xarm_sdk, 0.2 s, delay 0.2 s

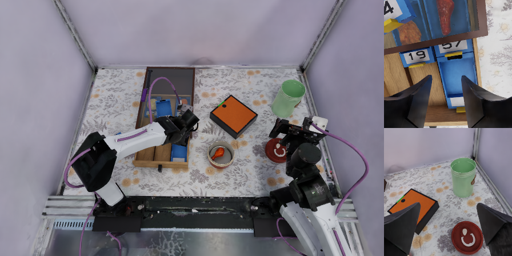R 226 -318 291, 98 -22 -3, -22 -97 -10, 87. L 270 86 95, 55 0 -84, -22 -96 -15, 46. Camera -174 -3 966, 49 3 -87, 1 -100 -2
right.set_servo_cartesian([225.7, -318.1, 291.4, -104.3, -83.9, -88.5])
right.set_gripper_position(850)
left.set_servo_cartesian([270.3, 86.1, 94.6, -169.7, -31.7, -18.6])
left.set_gripper_position(451)

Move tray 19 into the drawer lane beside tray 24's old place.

right.set_servo_cartesian([225.7, -318.0, 291.6, -103.9, -83.9, -88.8])
left.set_servo_cartesian([281.0, 127.1, 90.1, -177.3, -34.0, -6.2])
left.set_gripper_position(446)
